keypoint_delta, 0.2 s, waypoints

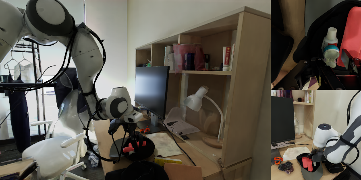R 11 420 666, 27 96 2, -8 0 100, 39. Camera 483, 0 15 99, 100 -2 0

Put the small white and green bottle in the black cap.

R499498499499499500499500500
